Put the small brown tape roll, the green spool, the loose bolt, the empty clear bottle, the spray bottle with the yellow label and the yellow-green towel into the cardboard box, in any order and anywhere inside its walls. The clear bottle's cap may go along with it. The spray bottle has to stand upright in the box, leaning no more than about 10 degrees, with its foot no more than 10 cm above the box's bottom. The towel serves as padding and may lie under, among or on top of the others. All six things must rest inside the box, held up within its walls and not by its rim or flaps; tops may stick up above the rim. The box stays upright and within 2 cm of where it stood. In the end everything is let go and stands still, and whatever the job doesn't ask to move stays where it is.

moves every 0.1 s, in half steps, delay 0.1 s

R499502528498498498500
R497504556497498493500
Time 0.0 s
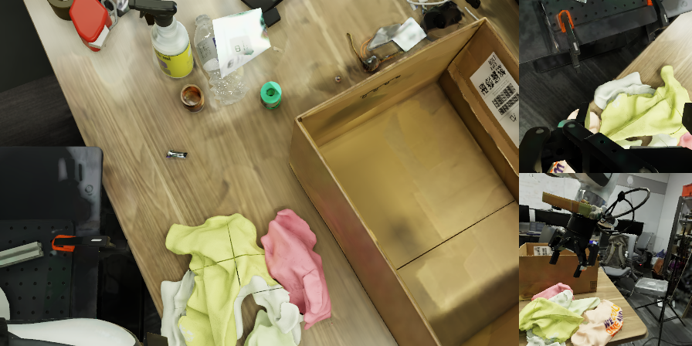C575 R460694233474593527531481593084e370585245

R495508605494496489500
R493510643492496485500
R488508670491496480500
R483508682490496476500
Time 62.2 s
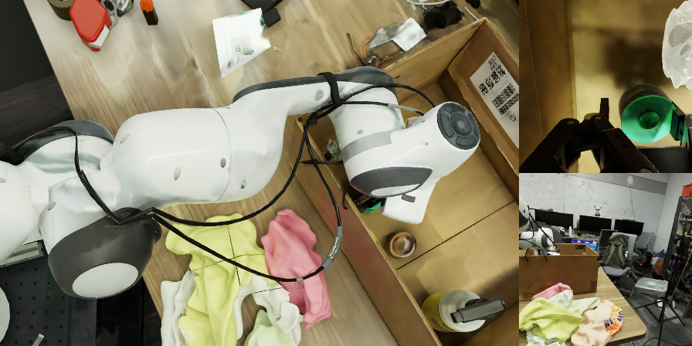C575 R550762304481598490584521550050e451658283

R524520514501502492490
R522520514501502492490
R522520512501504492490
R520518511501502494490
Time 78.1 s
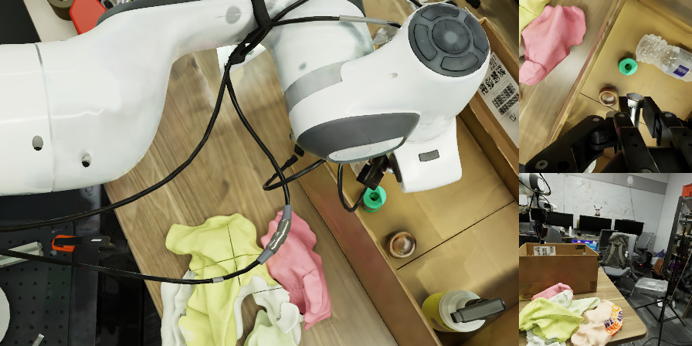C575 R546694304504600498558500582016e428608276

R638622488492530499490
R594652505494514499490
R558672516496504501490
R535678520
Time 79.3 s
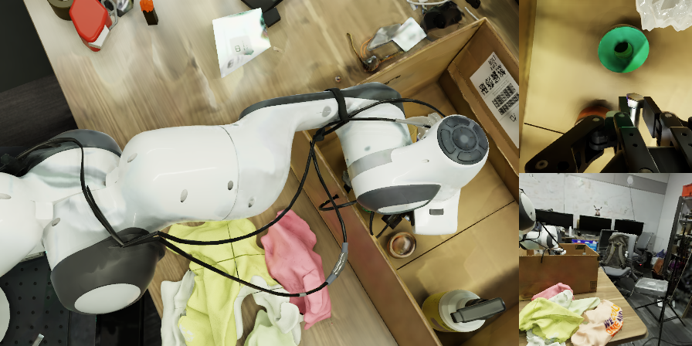C575 R566758300501600493571504570016e453658279

R516534513
R514522512
R512512512
R510504512
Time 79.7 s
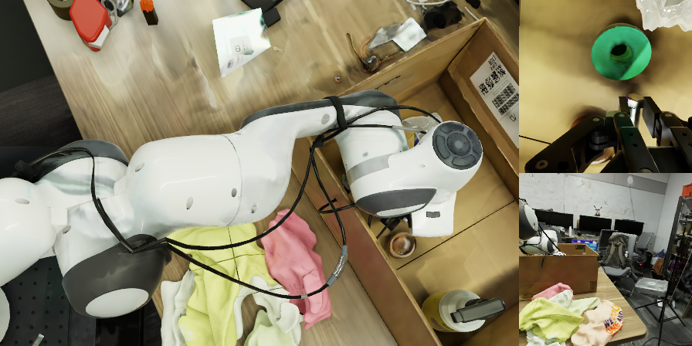C575 R567765300502600493571504571016e453665278

R510500512
R509500510
R505502507
R499504504
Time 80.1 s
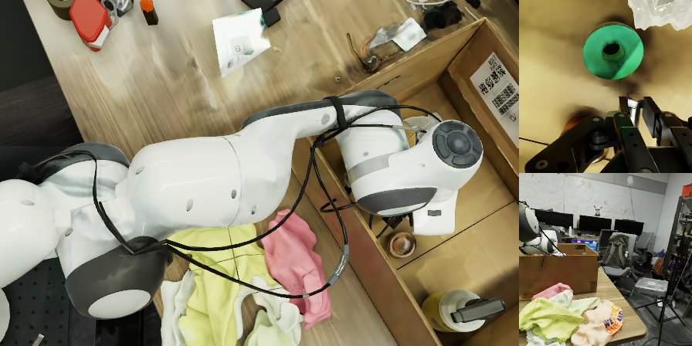C575 R568765301503600494571502571016e454666278

hold
hold
R496498497
R496496497
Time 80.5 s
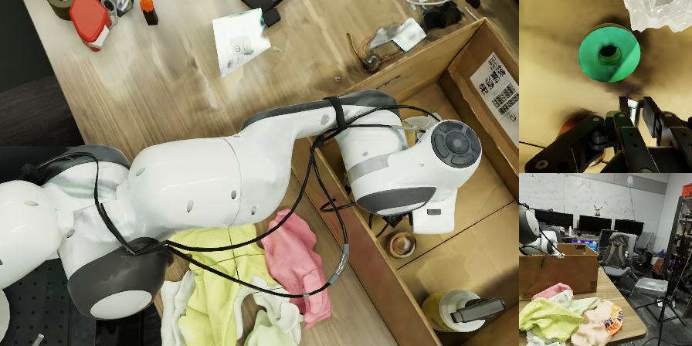C575 R569766302504600494570502571016e454668277

R496496497
R496496497
R498498498
hold
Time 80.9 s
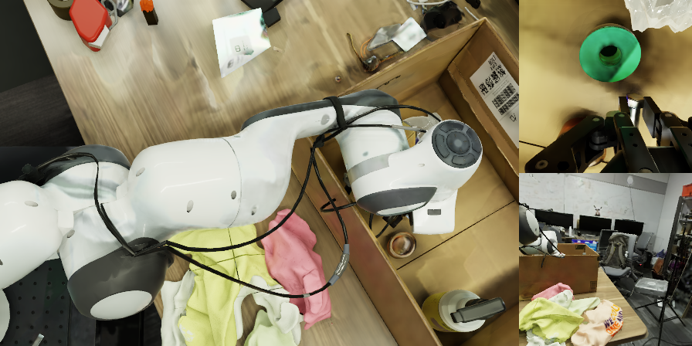C575 R568766302503600494570502571016e454668277

hold
hold
hold
R500498498500500500514
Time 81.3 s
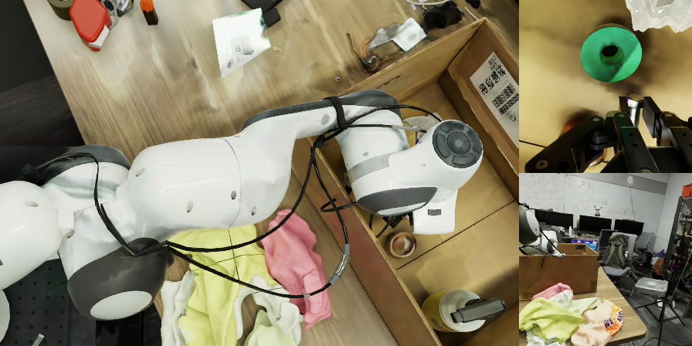C575 R568766302503600494571502571016e454668277

R500498500500500500512
R500498500500500500512
R498498500500500500506
R498500500
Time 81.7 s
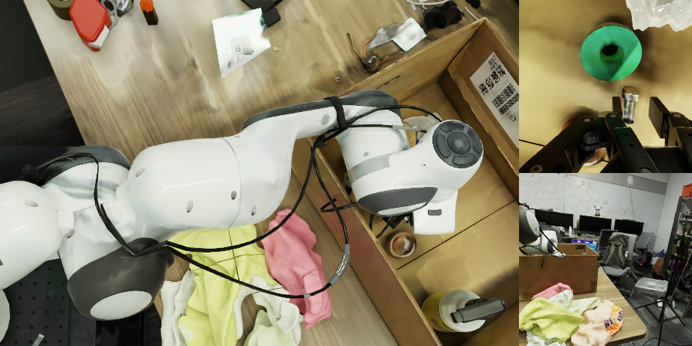C575 R568765302503600494571502571029e454668277

hold
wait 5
R498472500
R498442500
R496394499
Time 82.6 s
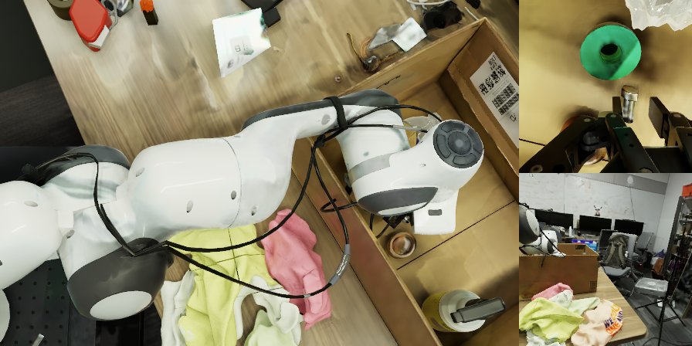C575 R569764302503600494571502571028e453666277

R490356500
R480328499
R472314496
R467312493497498504500
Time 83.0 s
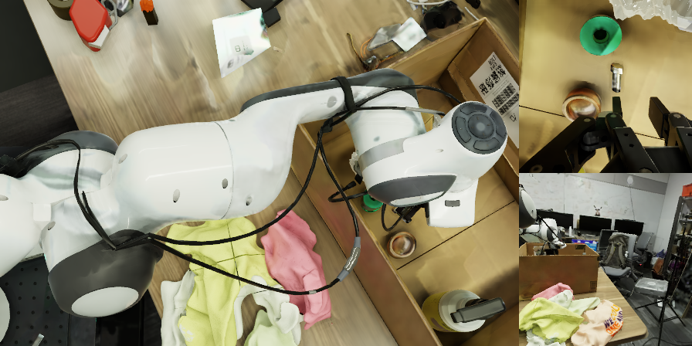C575 R571744302505600495572500570028e452655278

R467316491495496503500
R460322487495496505500
R456328487493494505500
R421352485491482505506
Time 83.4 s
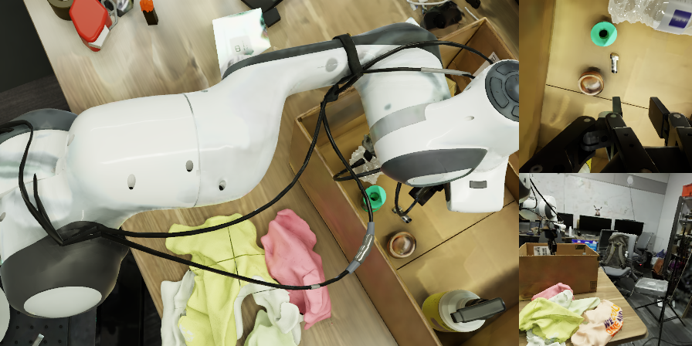C575 R568718303504600497572499569028e449640278

R389372486491470503506
R344420489489456504513
R311454492489446506508
R281496487490442511515
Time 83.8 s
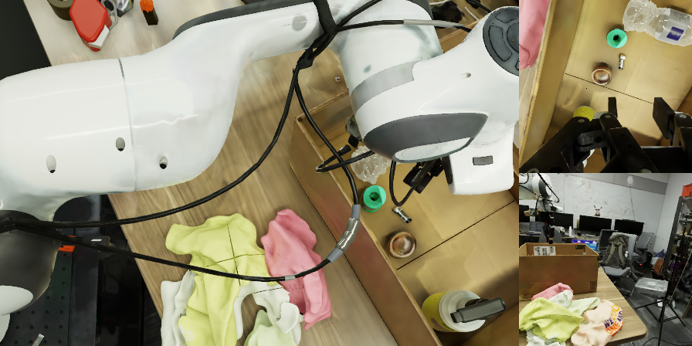C575 R558692304507600495563500578040e437619277

R250550469487442516508
R230602454484442522514
R215640444483442528508
R209670445481438527512
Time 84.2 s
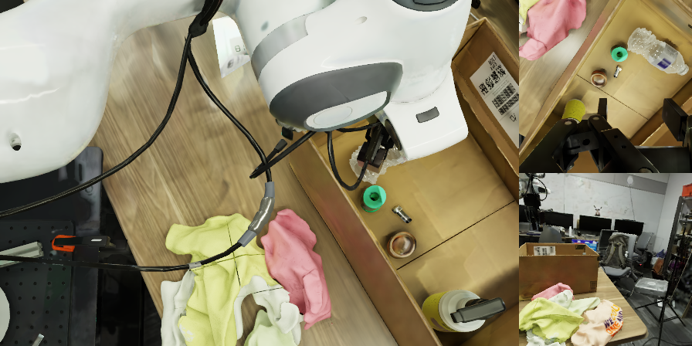C575 R538677307512599495540499592056e416598272

R214678449482436525506
R233678459483434519505
R260660469488432512500
R308634483493434503500
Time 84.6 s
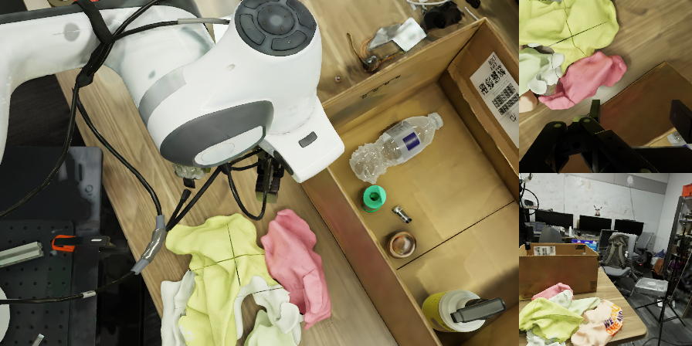C575 R501699302500599489512511599065e400589262

R347612493498434498500
R381614495499438496500
R406624495499440494500
R440630494501456494500
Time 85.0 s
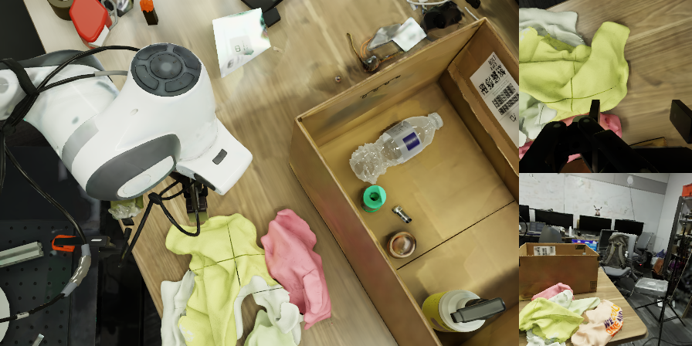C575 R474721300499599486483514598066e394586257

R466634495501470494500
R498614498501482494500
R520596499499486492500
R534560503499488492500
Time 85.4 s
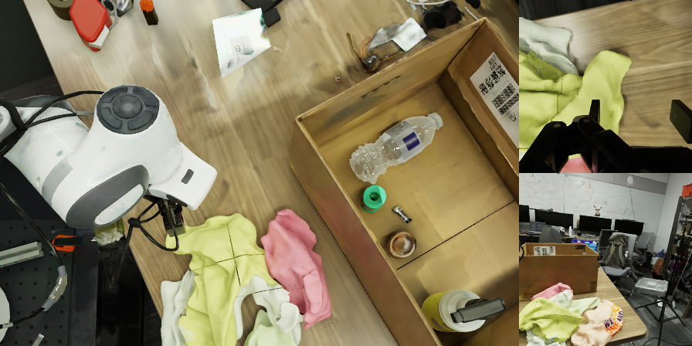C575 R464737297500599487473513595066e397588261

R538532506499490492500
R537512508499490492500
R539500512501490492500
R539496512501492492500
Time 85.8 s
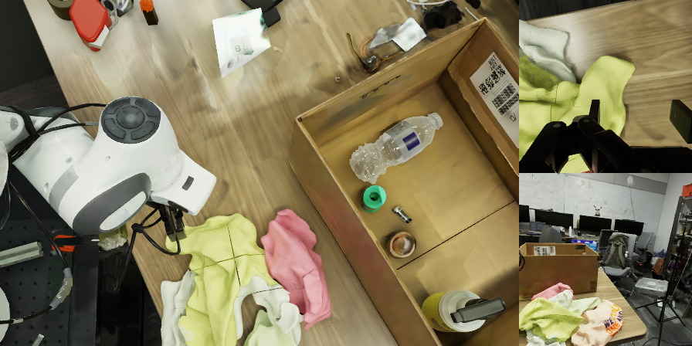C575 R463745296501599486471514595066e402590267

R539496512501492492500
R533498509501492494500
R524502504499494496500
R514504502
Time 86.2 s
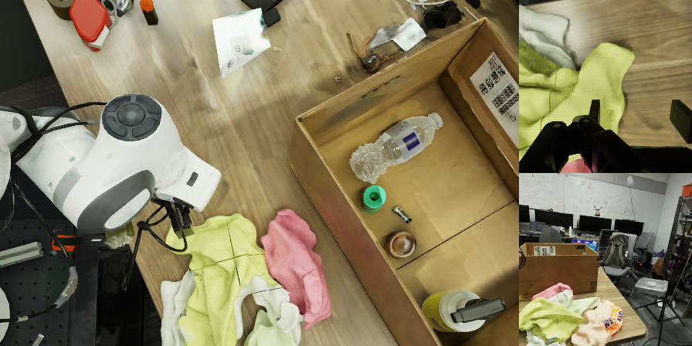C575 R467744298504599487469514594066e402590267

R506504501
hold
hold
R496498501
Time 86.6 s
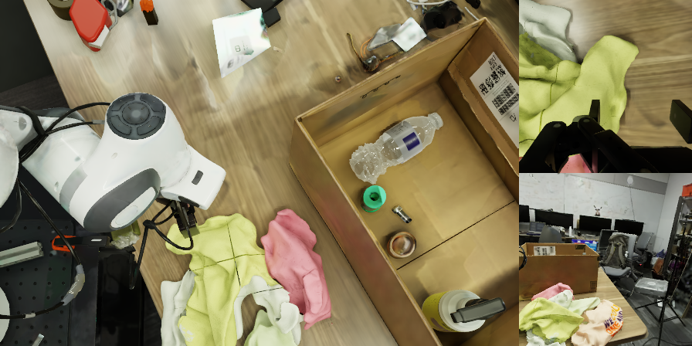C575 R468745298505599486468515594066e404591268

R496498501
R496498501
R496498501
R496498501
R496498501
R496498501
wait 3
R499520496
R499542494
R500566490
R500586486
R503598484
